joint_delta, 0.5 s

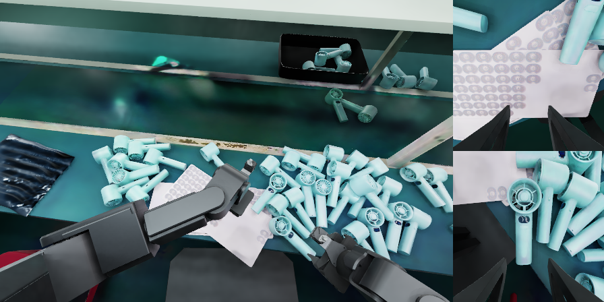R joints 32 41 26 -117 -8 5 41, 259 -206 104, 38 26 -89, 73 -67 12, 47. L joints 19 -14 -68 96 24 31 -88, 379 13 97, 1 -3 -100, -57 -82 1, 44. Torso joints 20. Base. Camera 217 26 674, 50 0 -87, 0 -100 0

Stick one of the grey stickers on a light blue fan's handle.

R496495502507501501500501 L518508444457542531545499 B500500500
